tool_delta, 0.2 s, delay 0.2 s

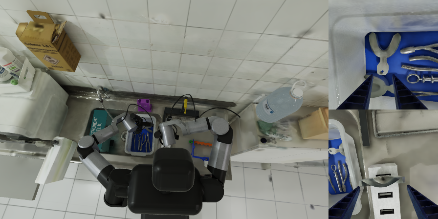R 28 1111 246, 2 97 24, 99 2 -17, 85. L -163 1254 346, 25 96 14, -4 16 -99, 37. Camera 1326, 1 93 37, 100 -1 0

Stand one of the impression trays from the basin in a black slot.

R503500455501500500507 L500500500500500500501
